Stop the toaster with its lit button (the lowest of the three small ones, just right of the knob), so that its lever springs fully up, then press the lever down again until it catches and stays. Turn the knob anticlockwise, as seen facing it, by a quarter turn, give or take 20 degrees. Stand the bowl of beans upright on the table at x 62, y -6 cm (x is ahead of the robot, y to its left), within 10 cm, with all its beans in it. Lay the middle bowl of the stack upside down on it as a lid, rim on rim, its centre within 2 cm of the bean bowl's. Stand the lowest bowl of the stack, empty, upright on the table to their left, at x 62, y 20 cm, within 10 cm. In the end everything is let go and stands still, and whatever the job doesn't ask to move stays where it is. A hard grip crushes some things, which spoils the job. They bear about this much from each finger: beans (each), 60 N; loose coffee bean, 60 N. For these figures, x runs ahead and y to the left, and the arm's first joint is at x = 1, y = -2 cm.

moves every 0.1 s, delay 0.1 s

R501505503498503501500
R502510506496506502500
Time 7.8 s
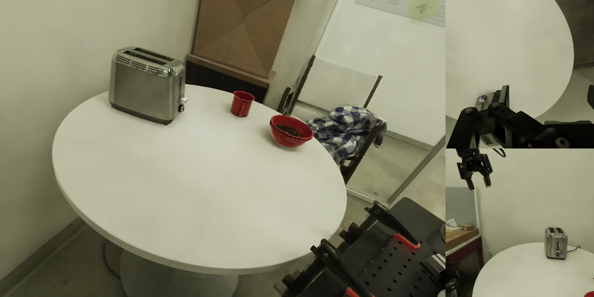C533 R536491332486597519443508418087e641424246

R504520512492511504495
R505527517490515505495
R506534522487519507493
R506538525486522508500
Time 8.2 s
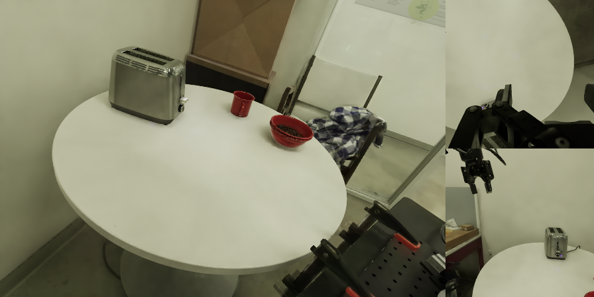C533 R538496334485598514435501424082e640422247

R506540526485523508493
R506540527484524508500
R506540527484524508494
R506540527484524508500
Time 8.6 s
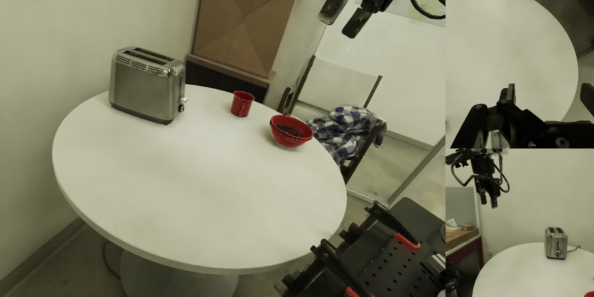C533 R540508341479598502421485440075e634418253

R506540528484524508493
R506541528484524507500
R505540529484524507494
R504540530485524507500
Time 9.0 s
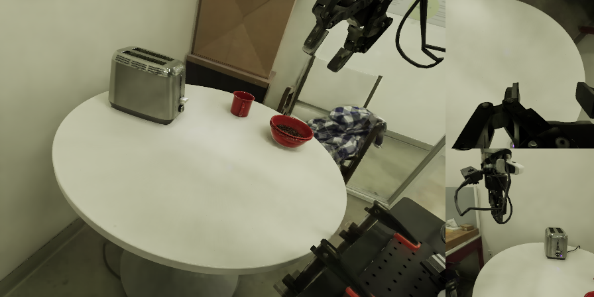C533 R543520347471595492412470464066e627413262

R502539532485524506493
R500538534485524506500
R497537536485523507493
R495537539485522507500
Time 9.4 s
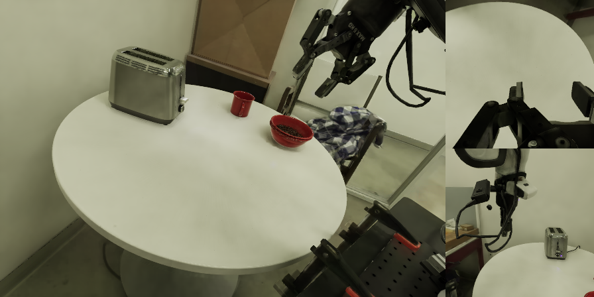C533 R545533355460590484409459496059e618410276

R493537541485521507492
R491537542485521506500
R489538543485521506494
R487537543485520507500
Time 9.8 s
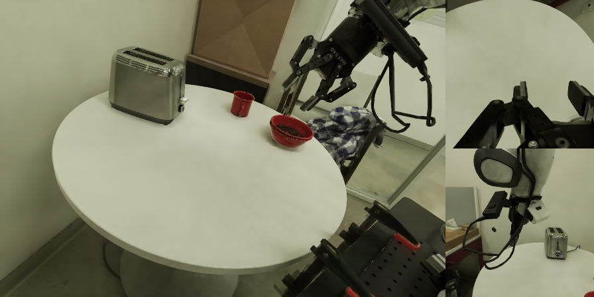C533 R544543364449584482415454525050e607411291

R485536543485520507494
R485536545485520507500
R484535546485520508493
R484534547485520508500
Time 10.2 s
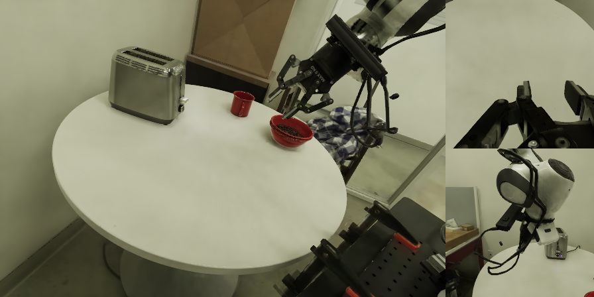C533 R540552372441579481424455547043e597415304

R489525537489515506500
R488524538489515506500
R484522539487517507500
R485516533489514506500
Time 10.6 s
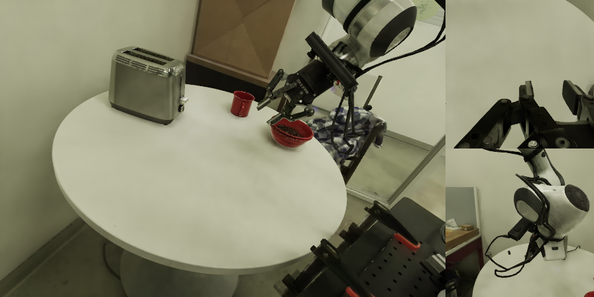C533 R538561382434573483436457564039e588422316

R483519535488515506492
R480521538487517506492
R481517533489514506495
R480519535489515506500
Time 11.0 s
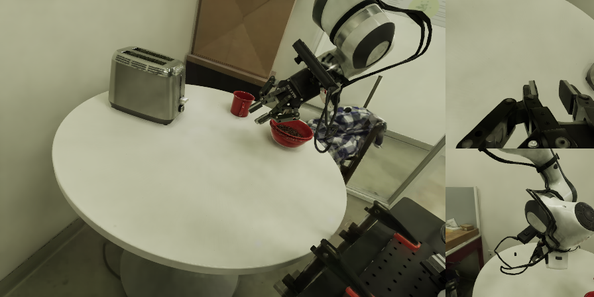C533 R534567390428568486449462577031e584429324

R479520538488517507500
R481516534489515507500
R479517537488515507491
R477518540487517507491
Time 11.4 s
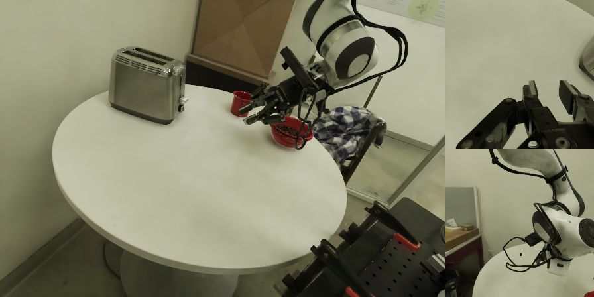C533 R529572398423563491463468587030e581436331

R478515537489515507494
R476517539488516507500
R475518541488516507500
R477515538489515507500
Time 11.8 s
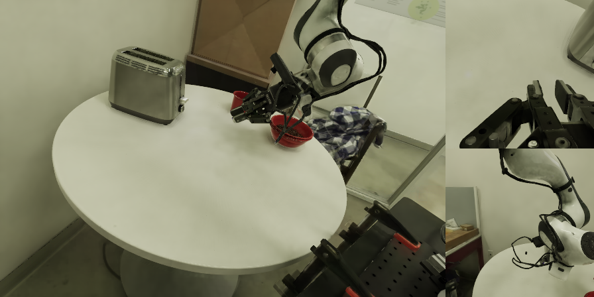C533 R523578407419559496479477595022e579444337

R475516540489516507492
R474517542488517507492
R476516540489516507495
R475517543489516506500
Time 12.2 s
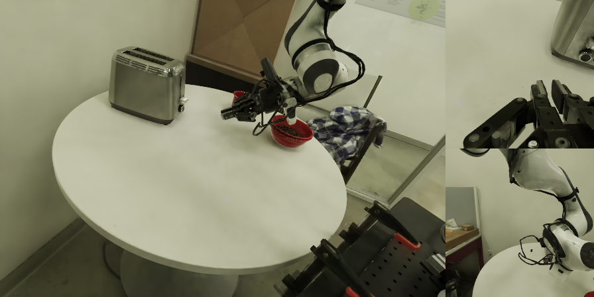C533 R517582416416554503494486599014e577452342

R474519545488517506500
R476517543489516505500
R475518545489517506492
R474519546489518506492
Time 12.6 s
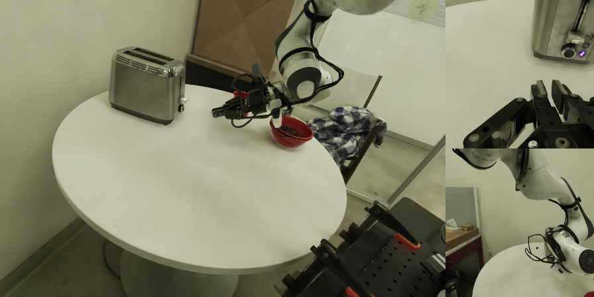C533 R510587425414551509509497600013e575461346

R476517544489517506494
R478516541490515505500
R481514537491513505500
R484511534493512505500
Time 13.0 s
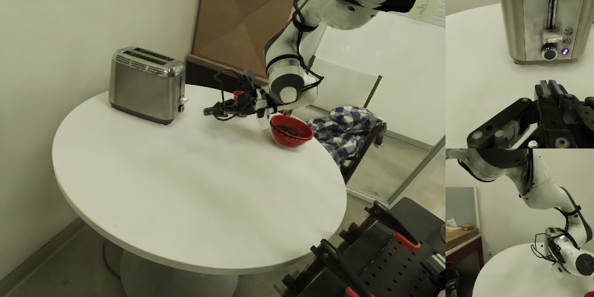C533 R503592434414548517523508597006e574470348

R486509530494511504490
R489507526495509504495
R491505523496508503500
R492503521497507503500
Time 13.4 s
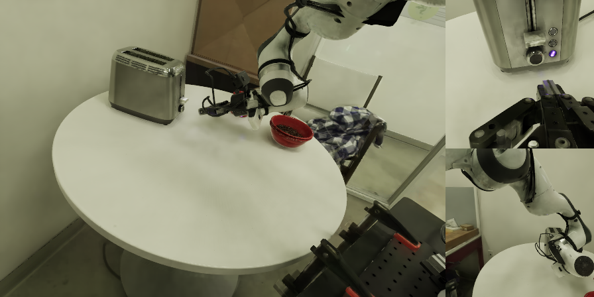C533 R500595440414547521531514594000e573477350

R493503519497507503500
R493502518497507503500
R493502518497507503500
R494502516497506502500
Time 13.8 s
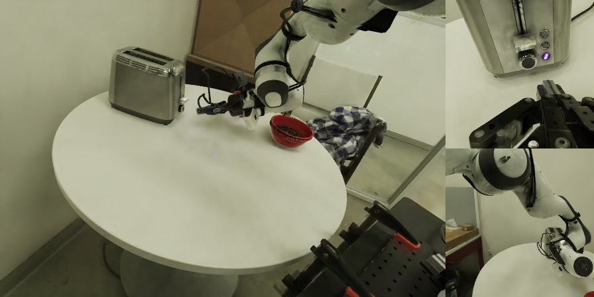C533 R498596443415547523535517592000e572480350

R496501514498505502500
R497499512499504502500
R498499510499503501500
R498498510499503501500
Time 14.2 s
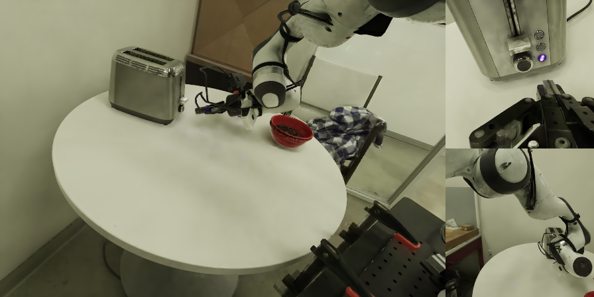C533 R497597444415546524536519591000e572482350

R499498509
R499498507
R499499505
R500500502
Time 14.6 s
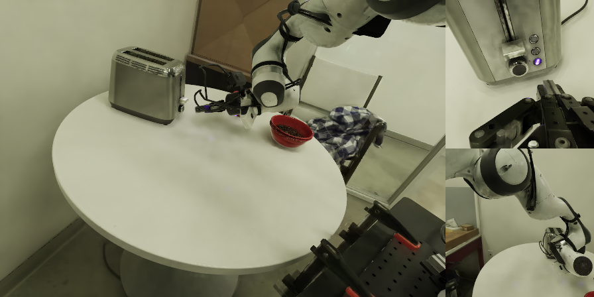C533 R497597446415546526538520590000e572483350

hold
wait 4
R495501501
R490502502
R484504504
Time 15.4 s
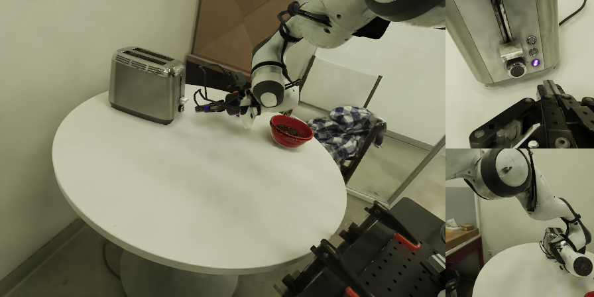C533 R496597447415546526539520590000e572484351

R480507505500499500500
R481508504
R482509503
R485509503
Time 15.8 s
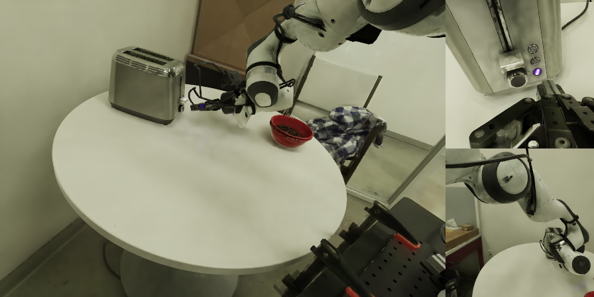C533 R492597448415545527539521590000e571487350

R486508503
R490506501500498498500
R492505500500497498500
R493504499500497498500
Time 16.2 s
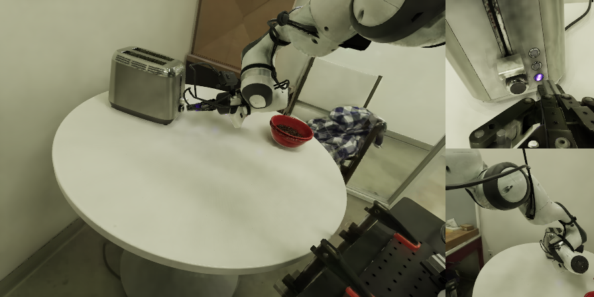C533 R489598450414544527539521590000e570491350

R493504499500498498500
R493504499500498498500
R493504498500498498500
R493504498500498498500
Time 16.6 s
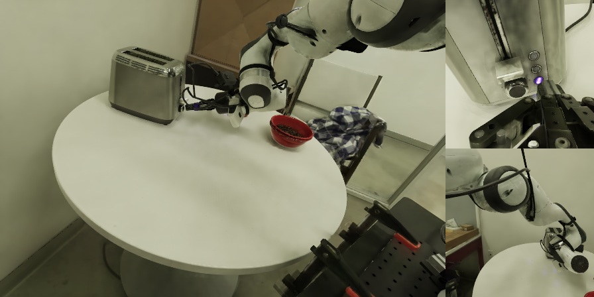C533 R488598450414544527539521590000e570493350

R493504498500498497500
R493504498500498497500
R494504497500497497500
R495504496500497498500
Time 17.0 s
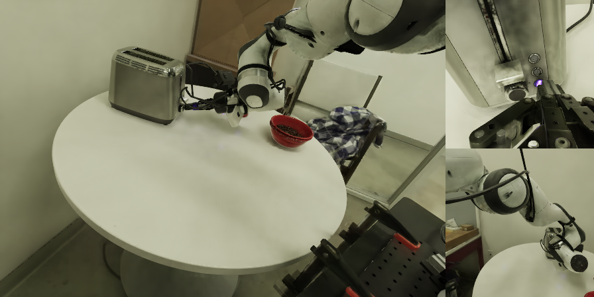C533 R487599451414544527539520590000e570493350

R495504496500497498500
R496504496500498498500
R496504496500498498500
R496504495
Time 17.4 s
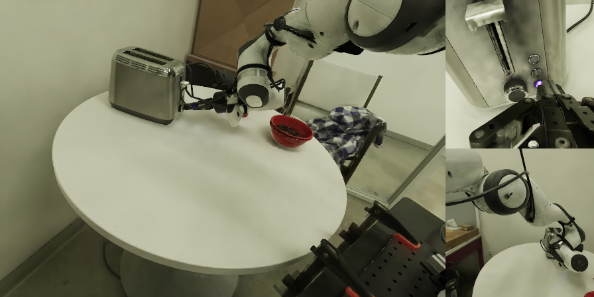C533 R487599451415544527539520590000e570494350

R496504495
R496504495
R496504495
R502502494
R508501493
R513500490496497499514
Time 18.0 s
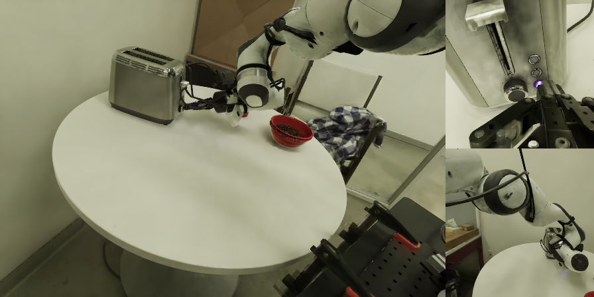C533 R487599451415545527538520590000e570494350

R519499487493496500505
R516496483487495502513
R513492481482495504506
R510489481478494505520
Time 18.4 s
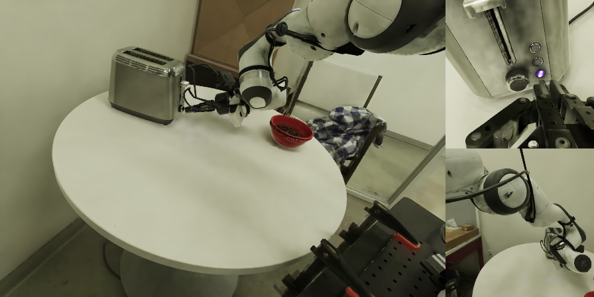C533 R489600449414547521536526590013e571494350

R507488480476494505511
R504487481476494505522
R503488484476494505512
R500491489480495505516
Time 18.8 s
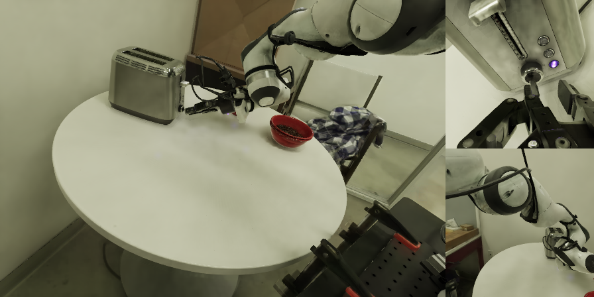C533 R489599443412547505530547583033e573494351

R497494494485496505507
R498497498491497504500
R496498500495498503500
R496498502497498502500
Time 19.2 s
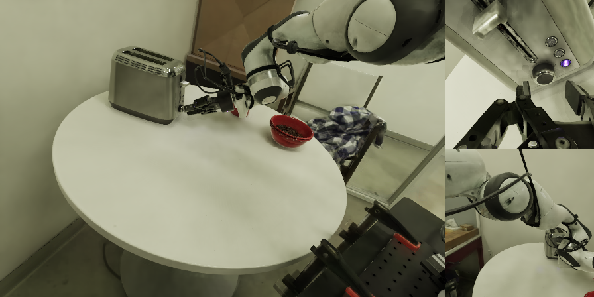C533 R488598441411545496527559576045e574498351

R497497502498498502500
R497496502499498502500
R496496502
R497496501
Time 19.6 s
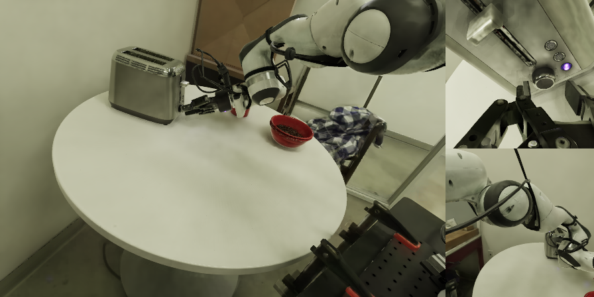C533 R486598441411545495526561575045e574501351

R497496501
R499496500
R500496500
R501496500
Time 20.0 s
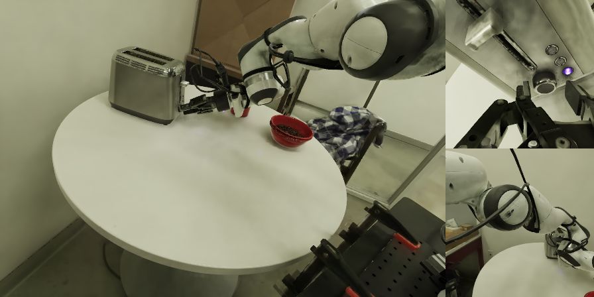C533 R485598442411545495526561575045e574503351

R501496500
R501496500
R501496500
R501496500
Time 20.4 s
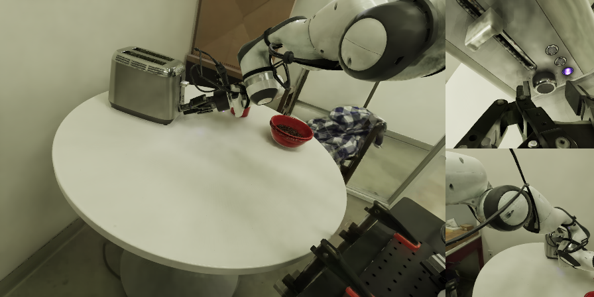C533 R485598442411545494526561575045e574504351

R502496500
R502497500
R502498501
R502499501
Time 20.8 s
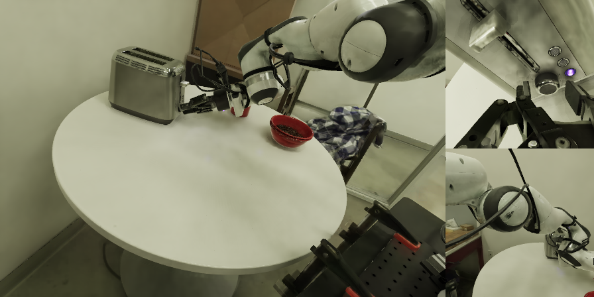C533 R484598441410544493524561575045e574504351

R502500501
hold
hold
hold
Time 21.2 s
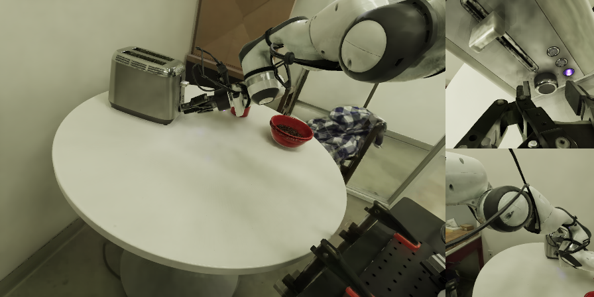C533 R485597442410544493524561575045e575504351

hold
hold
R500500500500501500460
R500500500500501500460
R500500500500500500460
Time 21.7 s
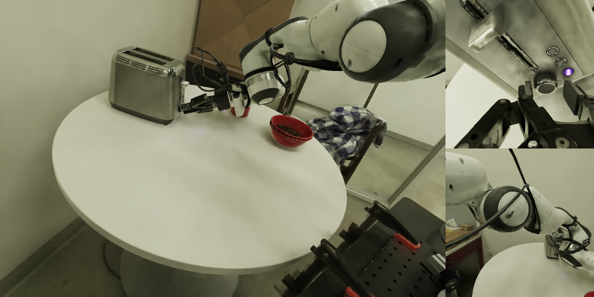C533 R485597442410544493524561575036e575504351

R500500499500500500470
R501501501500501500474
R501501501500501500474
R501501501500501500474
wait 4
R501501501506500498490
R501501500511500497490
R501502500519499495490
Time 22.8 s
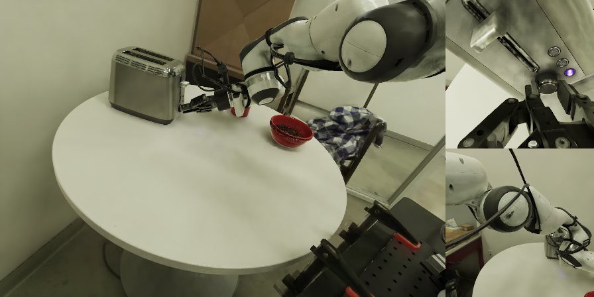C533 R485597441410543493523561576027e574503351

R501502500524499493490
R501502501528499492490
R501502501529500491490
R501502501530500491490
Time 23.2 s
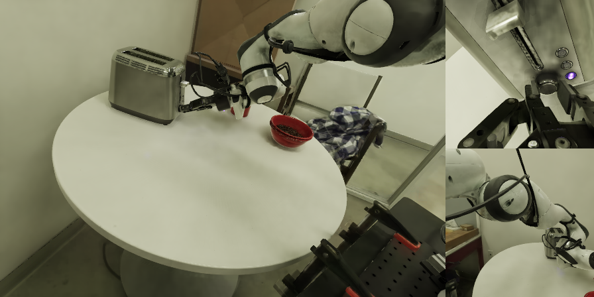C533 R485597442411546500522544587027e572497350

R501502501530500490490
R502502501530500490490
R502502501529500490490
R502501501529501490490
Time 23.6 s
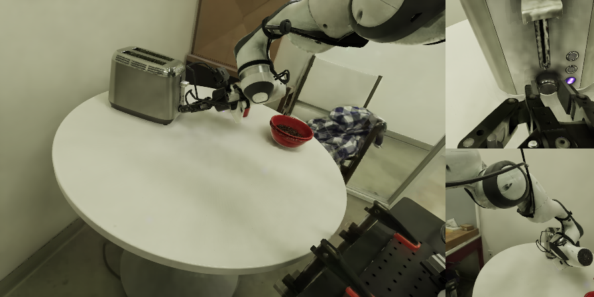C533 R485598442414550511522516596027e569490349

R502501501528501490490
R502501501528501490490
R502501500528500490490
R502501500527500490490
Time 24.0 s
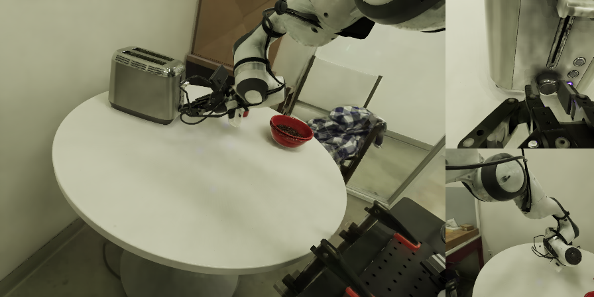C533 R485598442417550525521487597027e567485348

R502501500527500490490
R502501500527499490490
R501501500527499490490
R501501500527499490490
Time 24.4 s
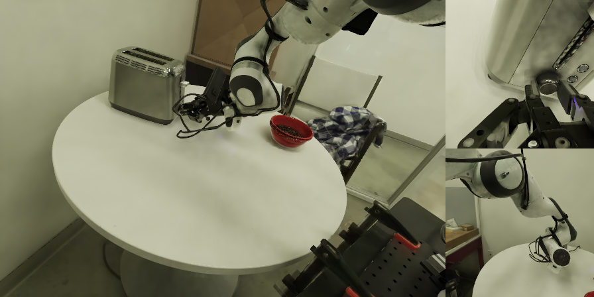C533 R485598443419546537518459590027e566483347

R501501500526499490490
R501501500526498490490
R501501500526498490490
R501500500525497491490
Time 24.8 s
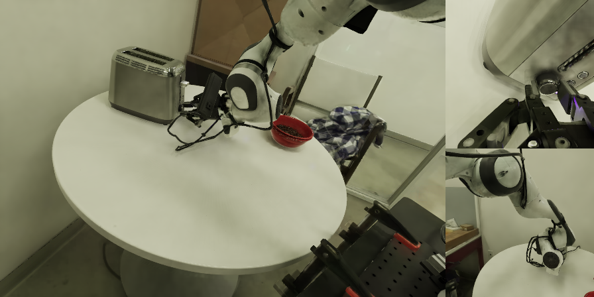C533 R485597443423540549512433574027e564482345

R501500499523497492490
R501501499516497494490
R501501499509498496490
R501501499505498497490
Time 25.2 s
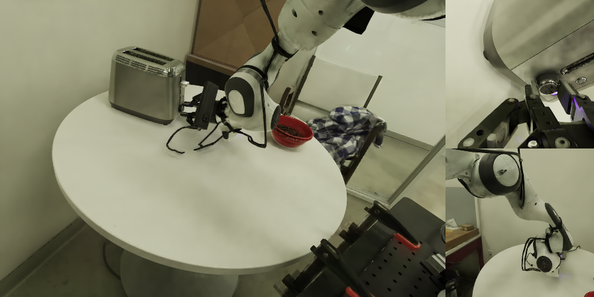C533 R485597443424535555508422562027e562482344

R501501499503498498490
R501501499503499498490
R501501499503499498490
R501501499502499498490
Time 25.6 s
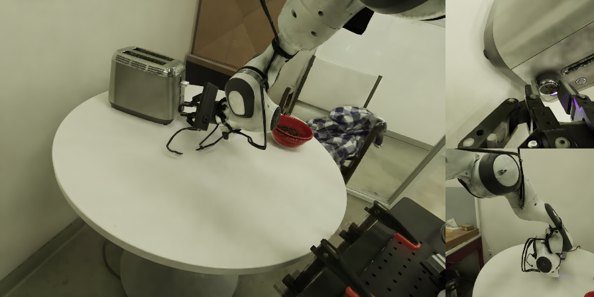C533 R485597443424535555508421561027e562482344

R501501499
R501501499
hold
R501501499
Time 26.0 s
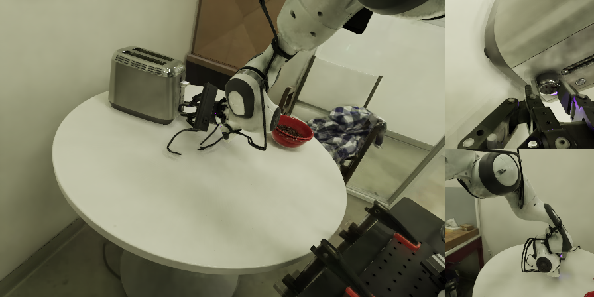C533 R485597444424535555507420559027e562482344

hold
R501501499500500499514
R501501499500500499514
R501501499500500499514
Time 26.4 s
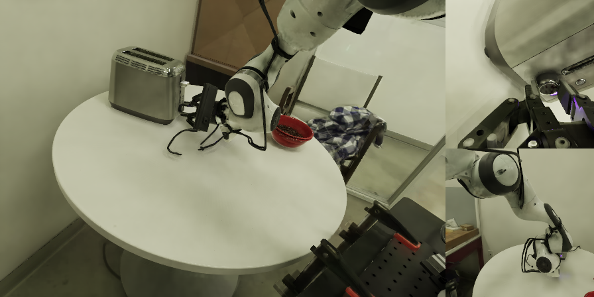C533 R485597444424535555506419559031e562482344

R499500498499500500505
R496499498
R496499498
R496499498
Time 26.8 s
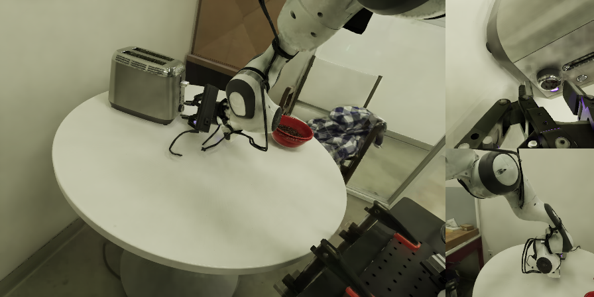C533 R486598444424535555505419558040e562482344

R497499499
hold
hold
hold
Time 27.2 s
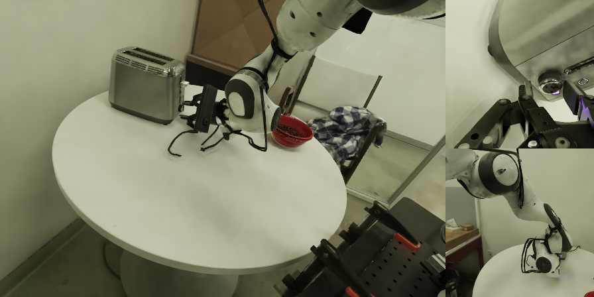C533 R485598443424535555505419559040e561482344

hold
R500498501
R503492493
R505486485
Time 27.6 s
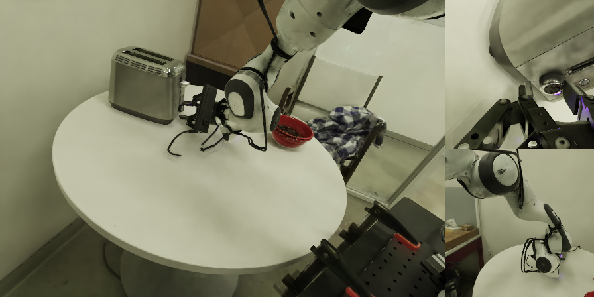C533 R485598443424535555505420559040e561482344

R508479483495499503492
R511474484490497505492
R513469488484495508484
R514468492480494510489
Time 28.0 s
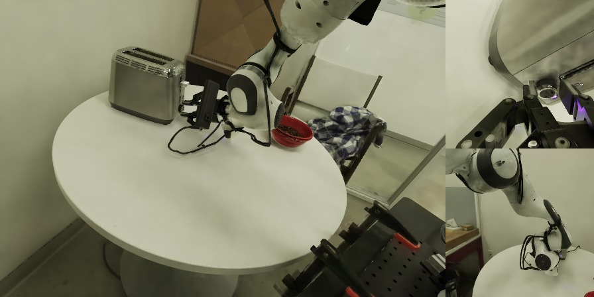C533 R486594440423537551506424564030e563477344

R515467495478493512481
R514469495477493512488e529476510
R511464494479493515483
R508459494481493517492
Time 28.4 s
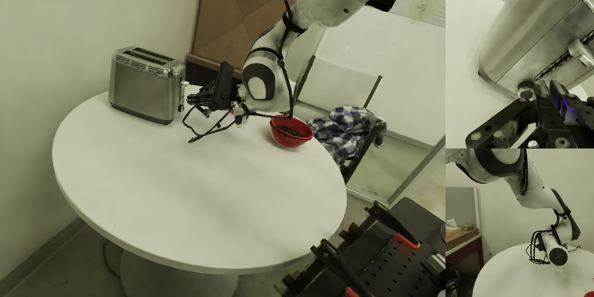C533 R489585441416539539508439579009e569470346

R504453495489494518492
R501450495495495518500
R494460494498497514500
R490473493499497510500
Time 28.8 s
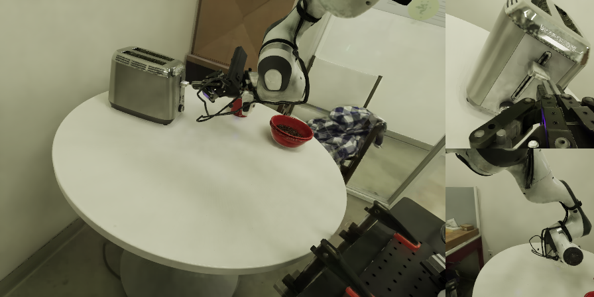C533 R490572443410528532514450585001e575466348

R488483492499497507500
R489490493500498506500
R491494495500498504500
R491496498500499504500
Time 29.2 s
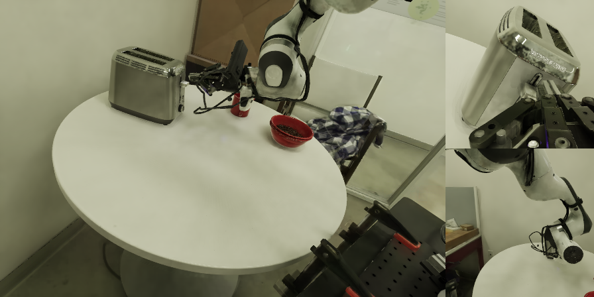C533 R487567443408523531516451586001e576465348

R491498500500499503500
R490499501500499503500
R490500502
R492502502
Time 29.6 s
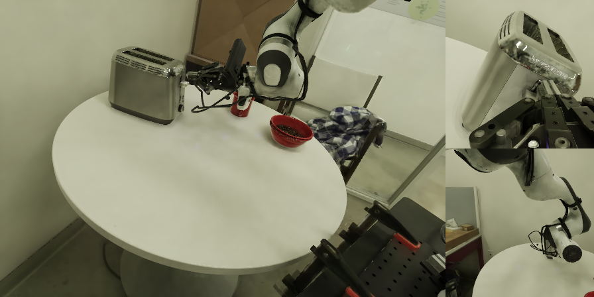C533 R485566442407522530516451586001e576465348

R493503502
R495505502
R495505502
R495505502
R496505501
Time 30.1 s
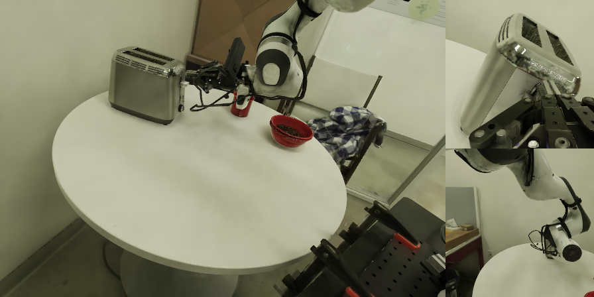C533 R484566442407522530516451586001e576465348

R496504501
R497503501
R499501501
hold
